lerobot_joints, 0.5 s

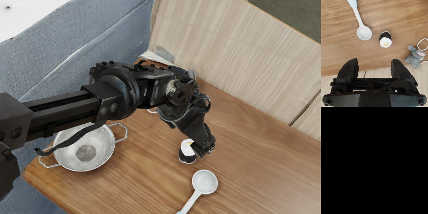R joints 0 6 27 -10 34 21, 345 -15 128, 35 -9 -93, 25 97 -1, 56. Camera 46 -188 641, 48 36 -80, 60 -80 0
{"j1.pos": 0.0, "j2.pos": 6.4, "j3.pos": 27.2, "j4.pos": -9.7, "j5.pos": 34.0, "j6.pos": 20.8, "grip.pos": 100}

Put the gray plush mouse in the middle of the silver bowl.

{"j1.pos": 6.5, "j2.pos": 23.9, "j3.pos": 3.4, "j4.pos": -5.5, "j5.pos": 48.0, "j6.pos": 19.0, "grip.pos": 100}
